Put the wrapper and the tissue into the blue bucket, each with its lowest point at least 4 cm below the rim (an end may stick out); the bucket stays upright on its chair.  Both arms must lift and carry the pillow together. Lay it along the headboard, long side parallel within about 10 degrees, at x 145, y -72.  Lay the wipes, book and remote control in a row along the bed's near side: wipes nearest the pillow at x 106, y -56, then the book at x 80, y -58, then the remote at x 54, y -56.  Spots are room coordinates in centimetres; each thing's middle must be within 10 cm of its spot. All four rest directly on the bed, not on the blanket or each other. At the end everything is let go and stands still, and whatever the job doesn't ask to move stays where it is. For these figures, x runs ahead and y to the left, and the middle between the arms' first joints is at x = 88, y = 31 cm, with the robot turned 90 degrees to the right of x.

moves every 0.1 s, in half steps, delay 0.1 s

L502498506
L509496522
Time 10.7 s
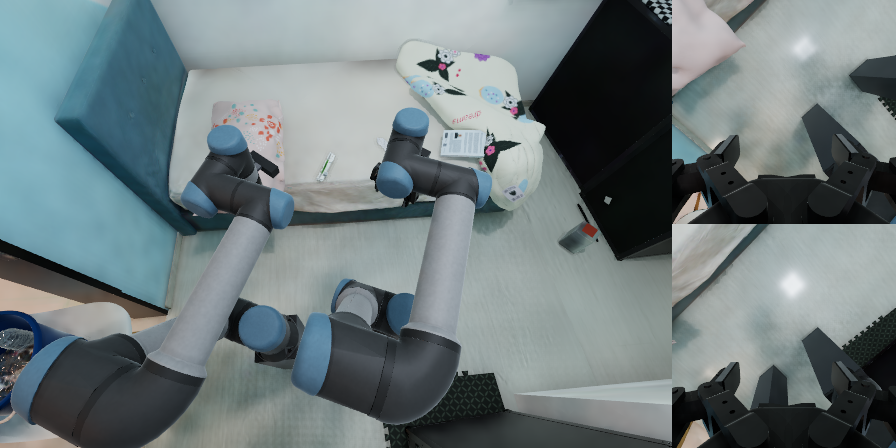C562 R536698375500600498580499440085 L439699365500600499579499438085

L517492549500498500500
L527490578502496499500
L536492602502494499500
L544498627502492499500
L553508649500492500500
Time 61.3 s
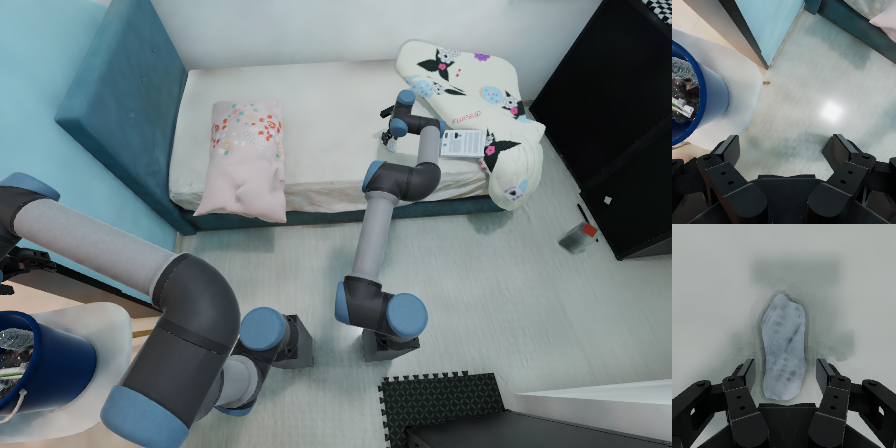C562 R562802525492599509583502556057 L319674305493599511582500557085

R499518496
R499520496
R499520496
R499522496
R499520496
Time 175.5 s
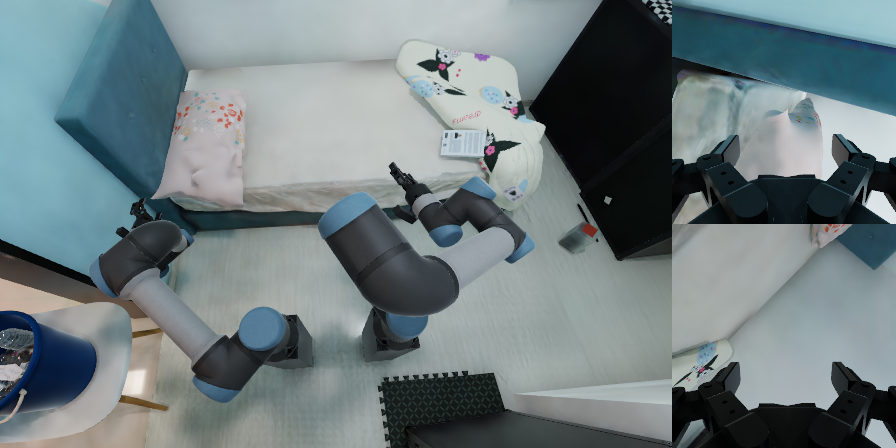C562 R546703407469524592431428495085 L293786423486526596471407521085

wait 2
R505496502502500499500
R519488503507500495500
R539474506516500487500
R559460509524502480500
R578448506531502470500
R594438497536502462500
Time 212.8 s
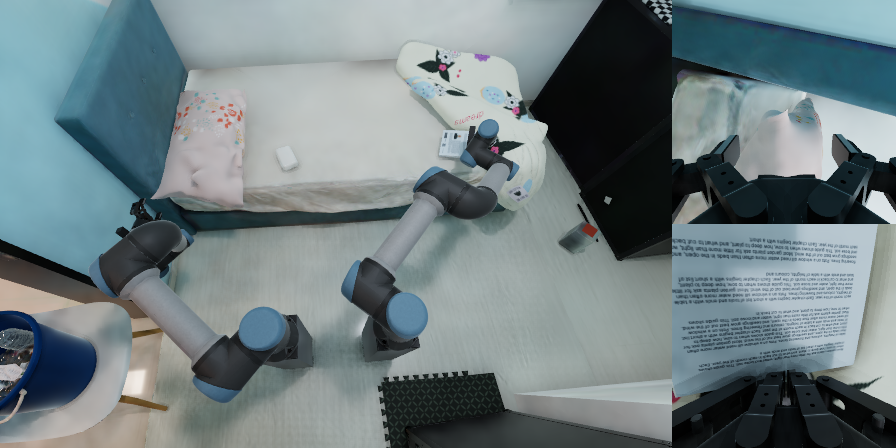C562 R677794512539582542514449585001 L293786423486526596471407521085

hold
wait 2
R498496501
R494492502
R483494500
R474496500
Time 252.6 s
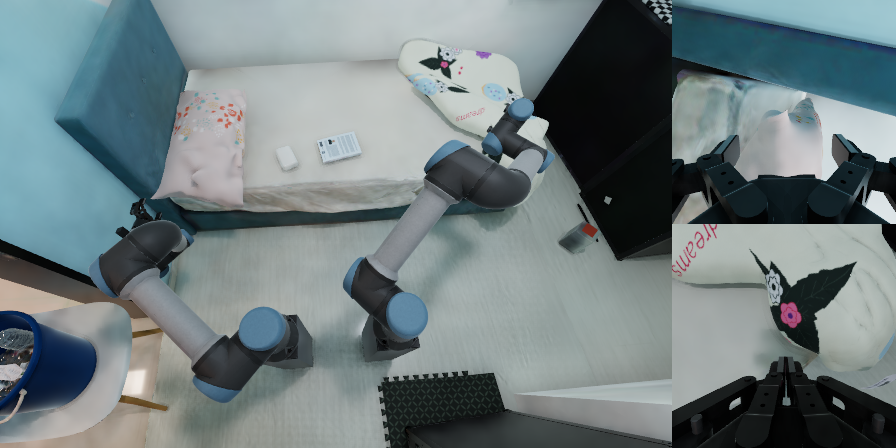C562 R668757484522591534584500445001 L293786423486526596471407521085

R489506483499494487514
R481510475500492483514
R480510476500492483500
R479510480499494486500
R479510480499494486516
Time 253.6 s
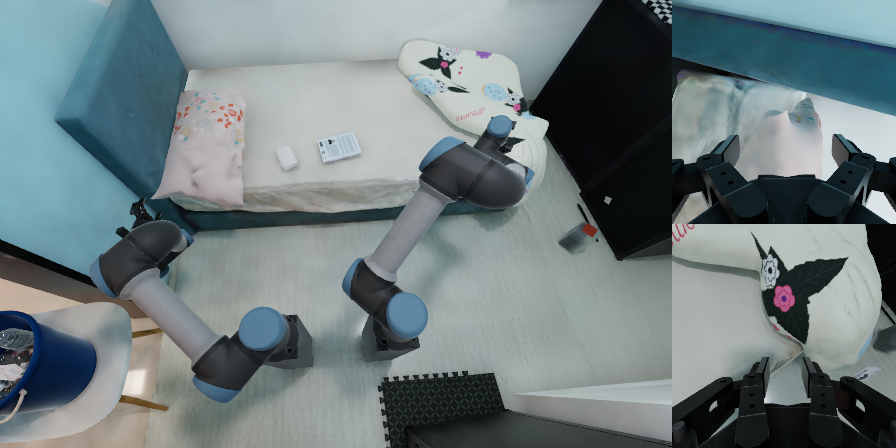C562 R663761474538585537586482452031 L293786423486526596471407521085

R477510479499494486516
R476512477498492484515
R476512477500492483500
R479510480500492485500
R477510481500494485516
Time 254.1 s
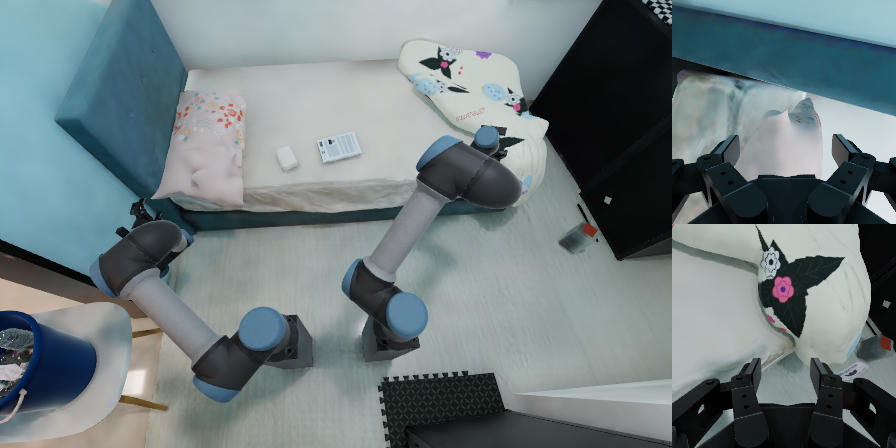C562 R658763468548579539585470456047 L293786423486526596471407521085

R477510481499492486516
R476512477498492484515
R478512477498492484500
R479512480499494486500
R480514482499494486516
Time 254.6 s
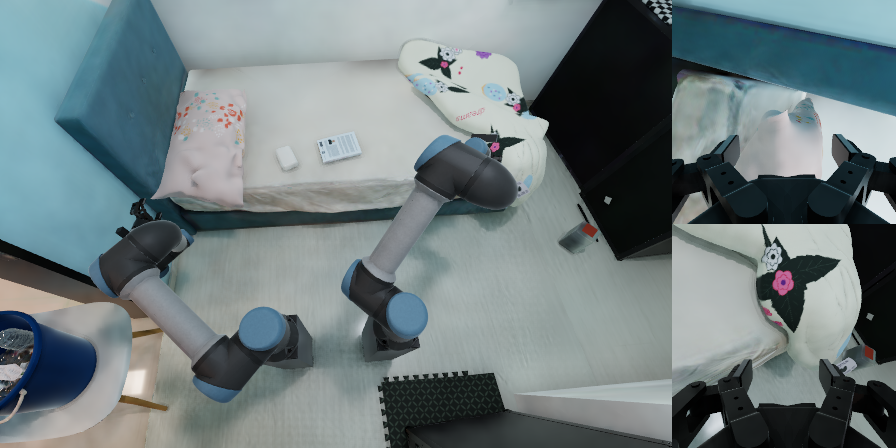C562 R655765463555573540583460460063 L293786423486526596471407521085

R477520481498492484516
R476524477497492482516
R476526477495492483500
R483522483496494489500
R483526485495494487506
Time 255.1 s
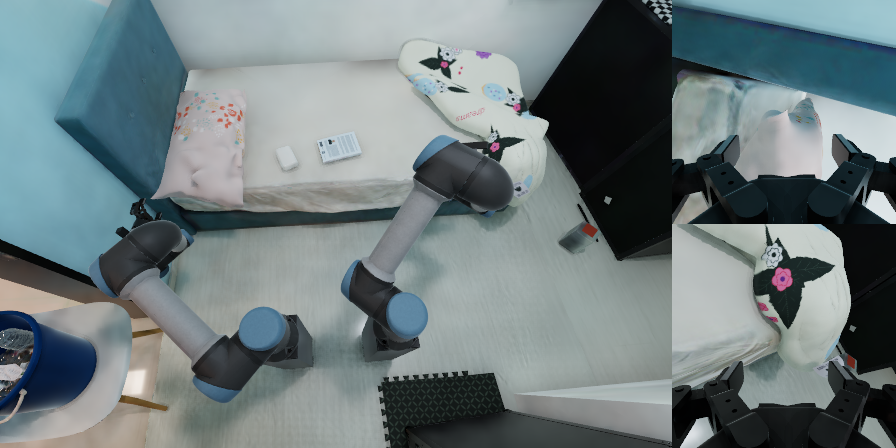C562 R652767459562566543578449464079 L293786423486526596471407521085

R483528483494494485506
R480534478492492480506
R482530481491492484500
R484534483491494482500
R484536483490494480500
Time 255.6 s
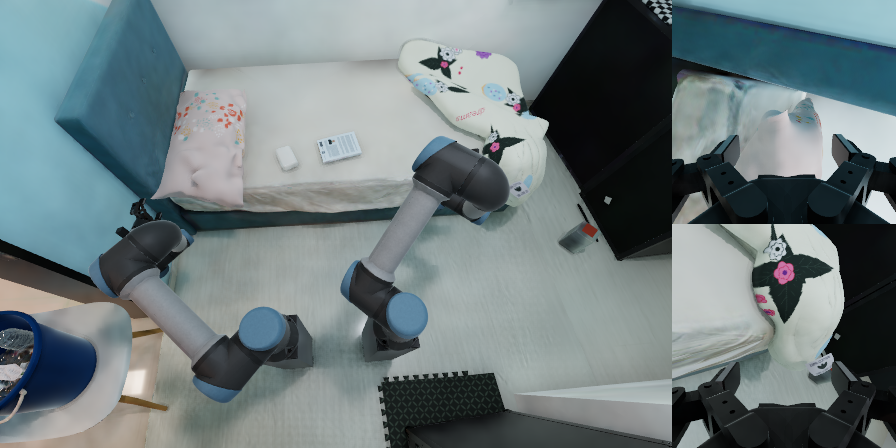C562 R650770455569559543572438470085 L293786423486526596471407521085

R484540481489494477500
R487530488490494485500
R489532489490494485500
R491534488489494483500
R490542485487494477500
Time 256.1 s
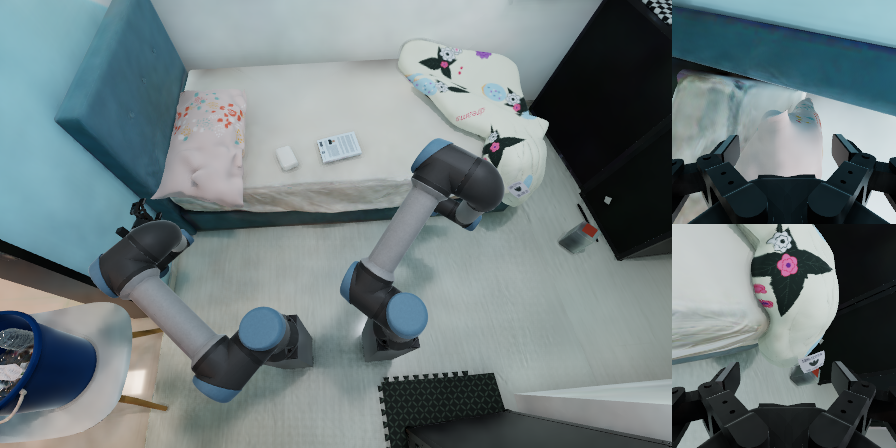C562 R648775451575551542563426477085 L293786423486526596471407521085

R491530493490496485500
R491530493490496485500
R491532493489496483500
R491540488487494477500
R493530492490496487500
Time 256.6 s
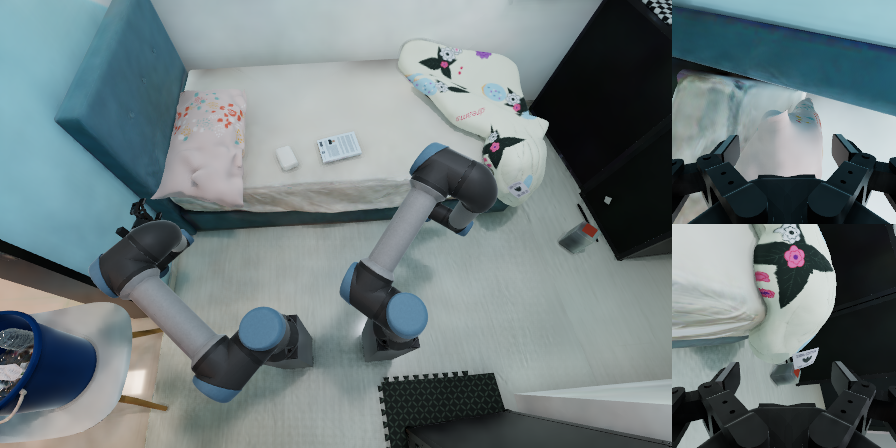C562 R647780448581542540551416485085 L293786423486526596471407521085

R493528492490496487500
R491528493490496487500
R490534491488494481500
R491530493490494485500
R493528492490496485500
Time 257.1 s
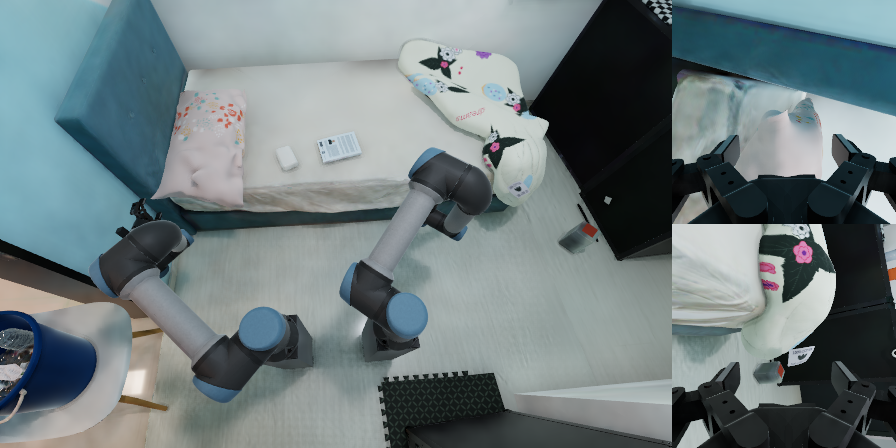C562 R647785446585534540540409492085 L293786423486526596471407521085

R493526492490496487500
R493526492492496486500
R491524495494496490500
R492524497494498490500
R492522497493498492500
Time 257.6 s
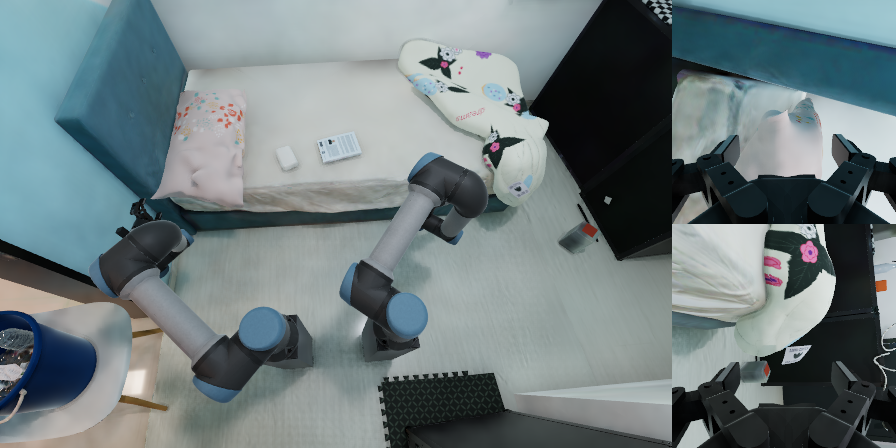C562 R646788444587527541531405498085 L293786423486526596471407521085

R492520497493498494500
R494518496495498493500
R495518498495498493500
R495518498495498493500
R493516499494498496500
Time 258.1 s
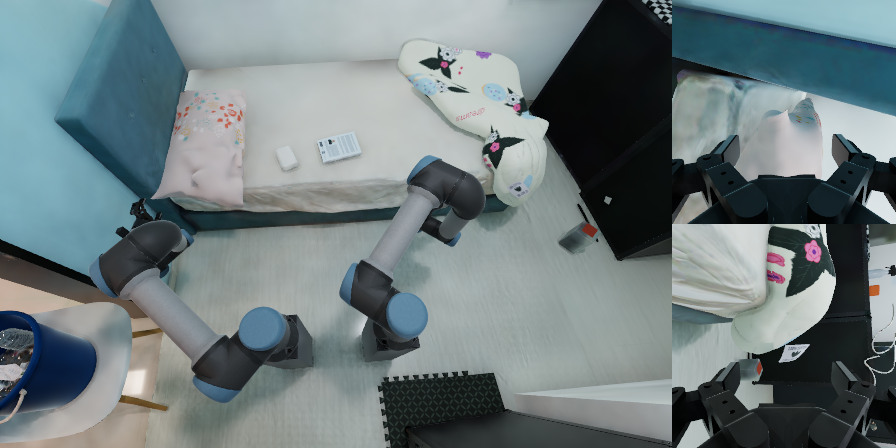C562 R646791444589523540525403501085 L293786423486526596471407521085

R492516497496498495500
R493516499496498495500
R493516499
R495516498497498497500
R493516499
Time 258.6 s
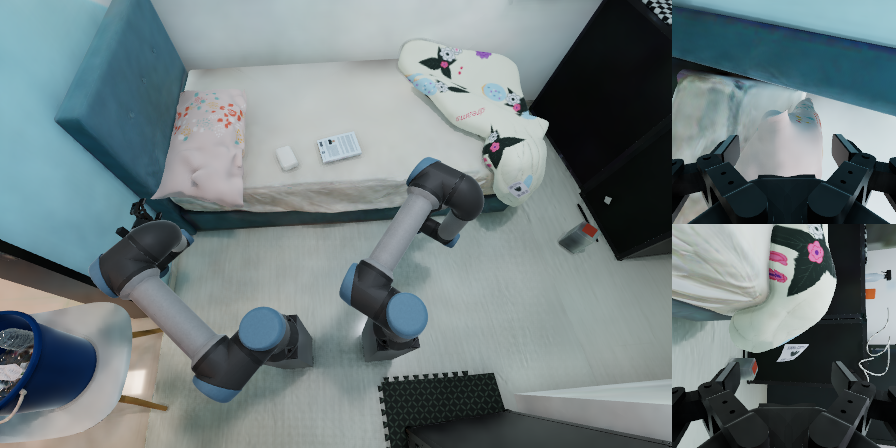C562 R646792443589521541521402503085 L293786423486526596471407521085

R495516498496498495500
R495514498497498497500
R495514498496498495500
R495516498
R497516497494498496500
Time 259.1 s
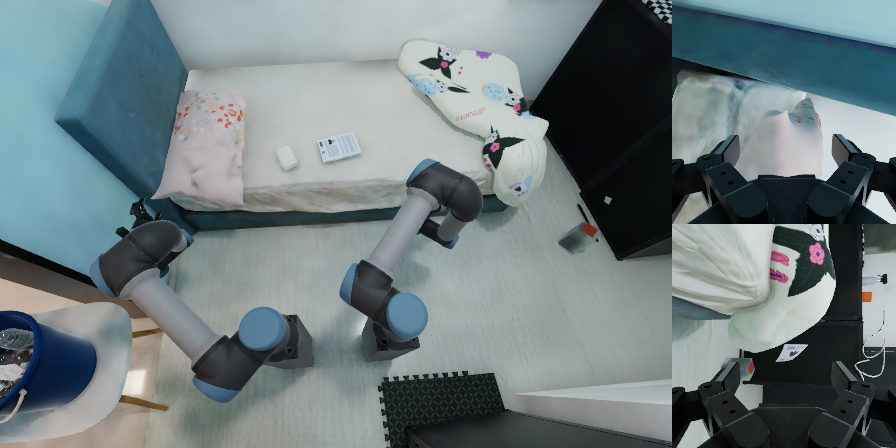C562 R646793443589518541518402505085 L293786423486526596471407521085

R494516496
R495514498497498497500
R495514498
R497512499
R497510499
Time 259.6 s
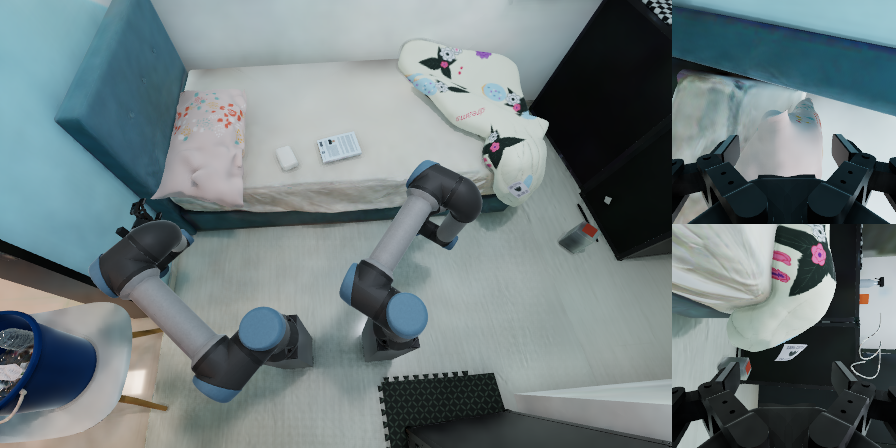C562 R645794442589517542516401506085 L293786423486526596471407521085

R497510499
R496510500
R497508499
R498504501
hold
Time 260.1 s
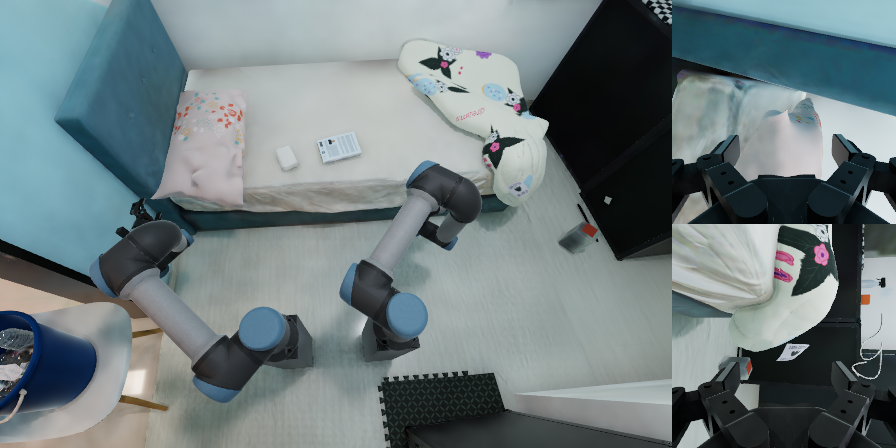C562 R645795442589517542516402507085 L293786423486526596471407521085

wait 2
R507492506504500505500
R514484514509500512500
R524470523517500521489
R531462529521502526489
R537452533525502531480
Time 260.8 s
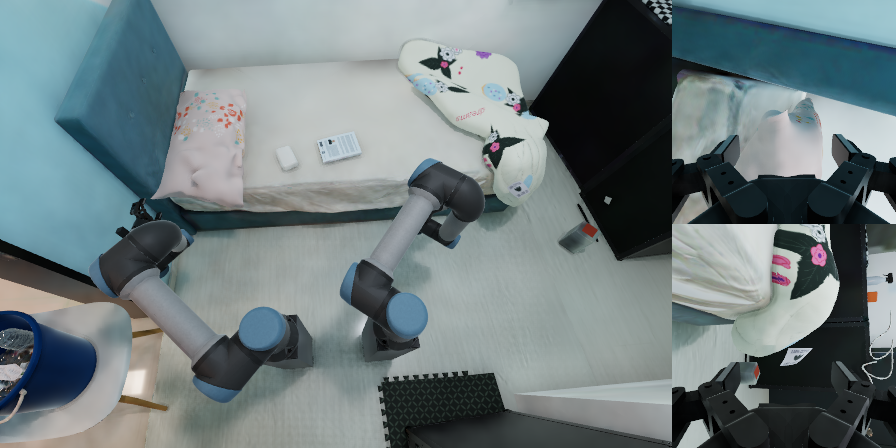C562 R648792445587524543527404499074 L293786423486526596471407521085

R540448536526502533490
R542444535529502534482
R542444535529502534491
R542444535529502534483
R542446535529502534491
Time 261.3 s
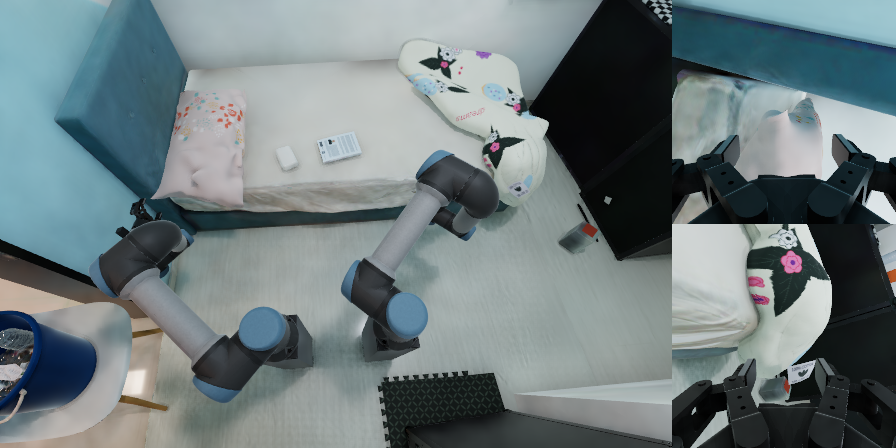C562 R657782454579537549551416480056 L293786423486526596471407521085

R542446535529502534483
R544444534529502534490
R548444539529504534483
R551448542527504535490
R545460536522504528484
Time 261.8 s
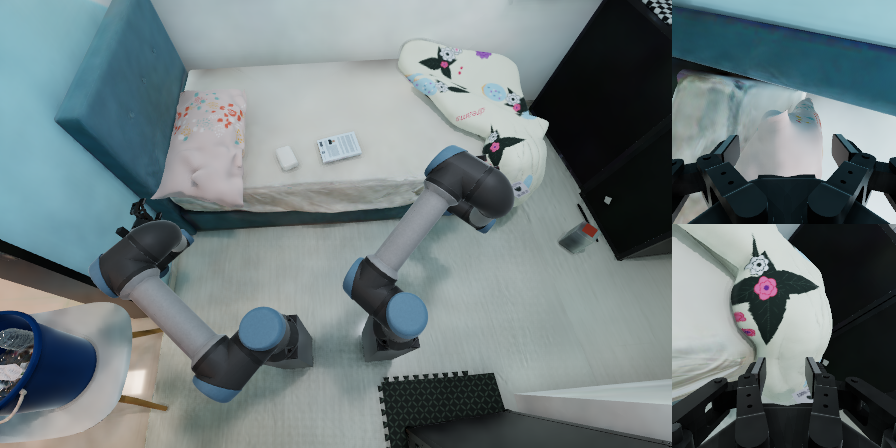C562 R665773461570545555569437465034 L293786423486526596471407521085

R534470527514504520492
R528478521510504513493
R528478521509504512500
R529476519510504513500
R523478515508504510500
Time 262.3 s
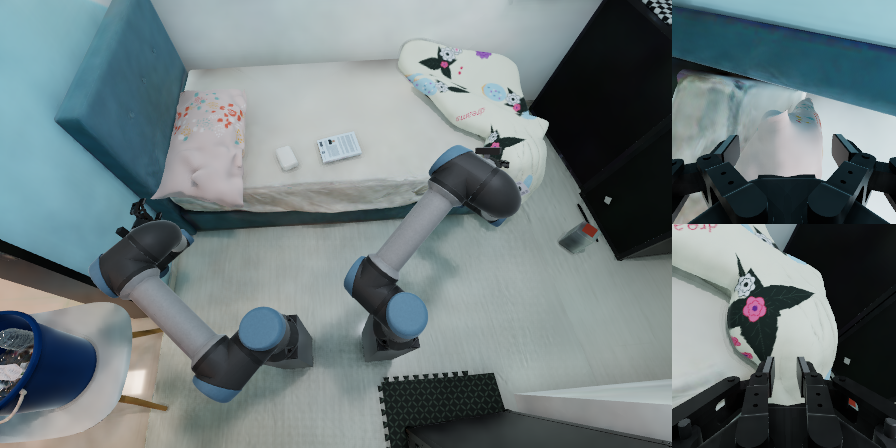C562 R671769468564550558577452457022 L293786423486526596471407521085

R523482515506504510494
R526484517506504510494
R530486520507506512494
R530488520507506512500
R527490519507506512500
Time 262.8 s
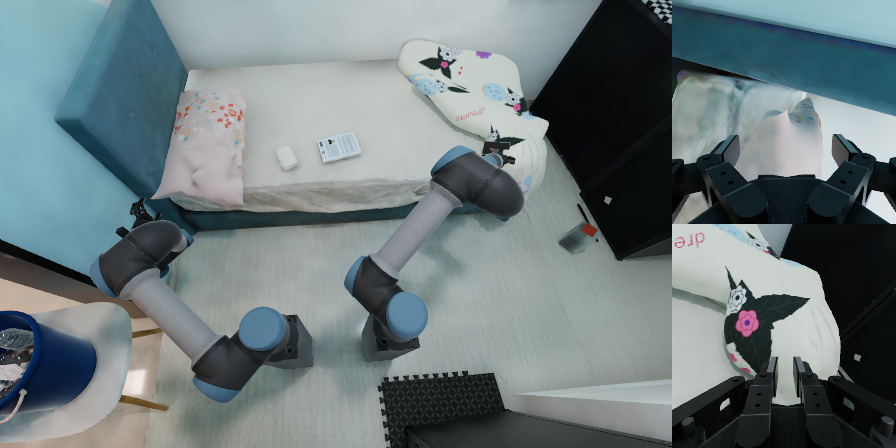C562 R676767472561553559579461453016 L293786423486526596471407521085

R529494519507504512500
R520496513504502509500
R522498513503504507494
R523498515504504509494
R529496519504506511494
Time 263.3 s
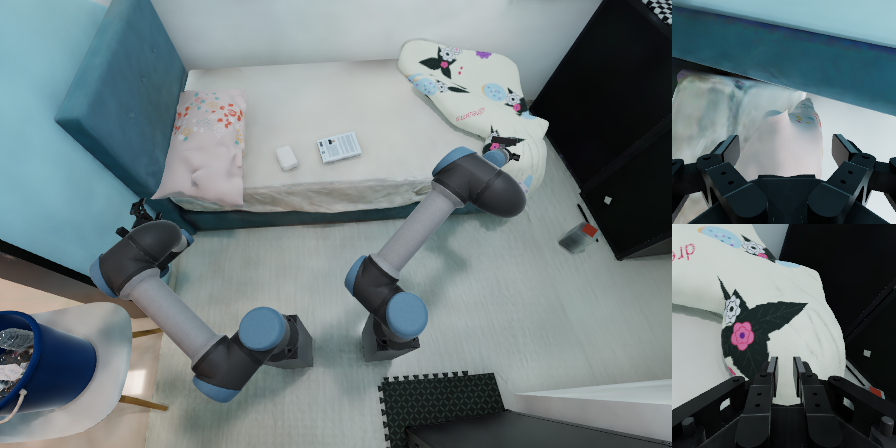C562 R681766476559555559581469450013 L293786423486526596471407521085

R527496519505504513500
R527498519504506511500
R529498519505506513500
R526500516504506511500
R526498516504504511493
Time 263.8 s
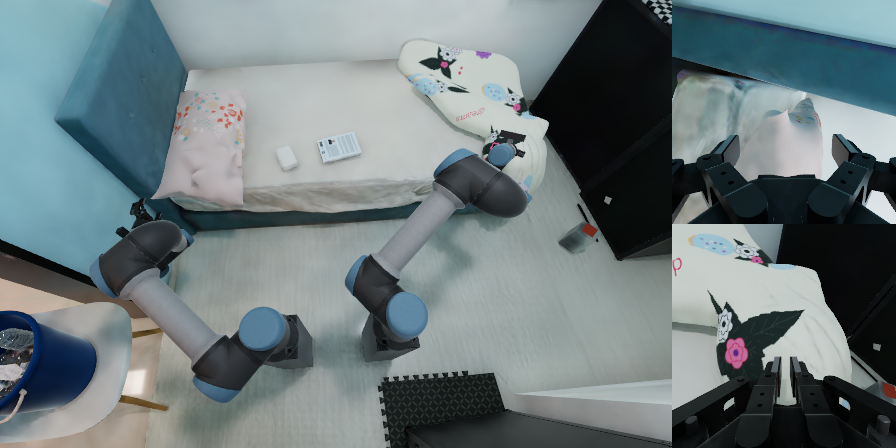C562 R686765481556558559581478446010 L293786423486526596471407521085

R526498517504504509493
R529498519504504511493
R529500519505506513500
R529500519505506513500
R529498519504506511500
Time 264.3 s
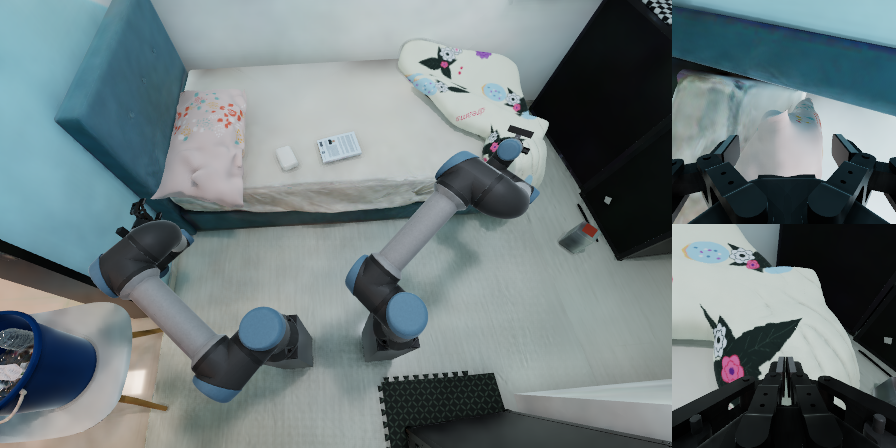C562 R692765486552561560581488442003 L293786423486526596471407521085

R526498516504504509497
R524500516504504509497
R524502518504504509497
R528504521503504507500
R530504520503504507500
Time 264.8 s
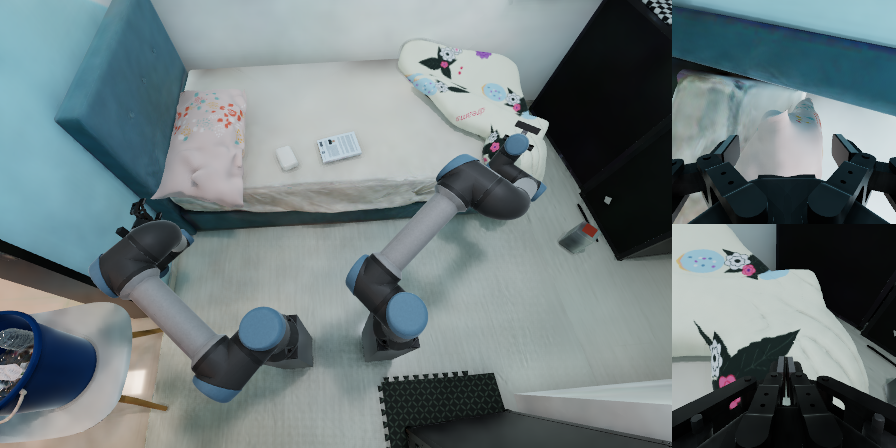C562 R697764491549563560580495440001 L293786423486526596471407521085

R527502519503504507500
R526502517503504507499
R517502510
R517504510
R517506510
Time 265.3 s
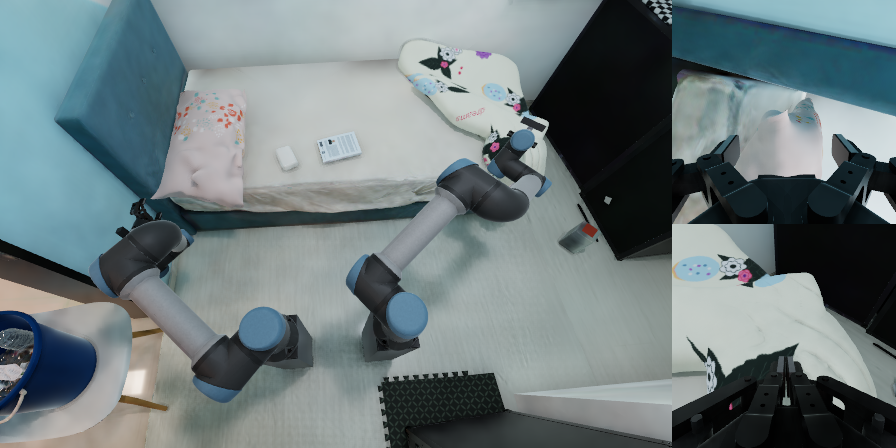C562 R701765495548564560579499438001 L293786423486526596471407521085

R519506514
R516506513
R515504511
R513504512501500502499
R510504509
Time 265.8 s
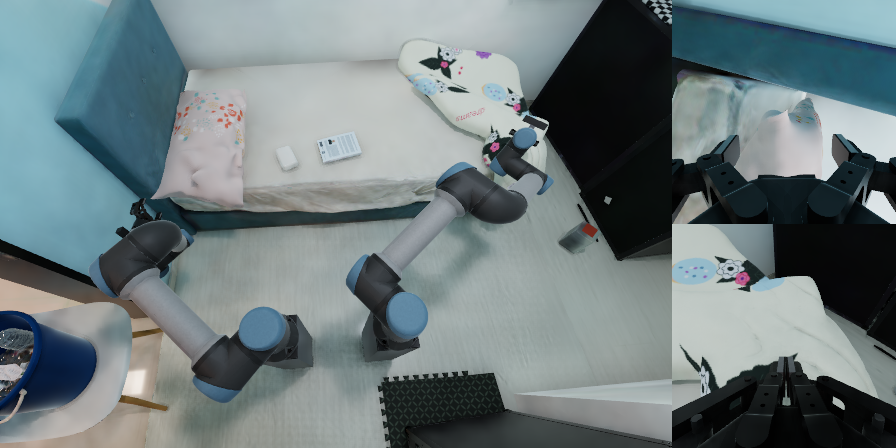C562 R705765498548564560579499438001 L293786423486526596471407521085

R509504507
R510504504
R511504506
R509504505
R509504505
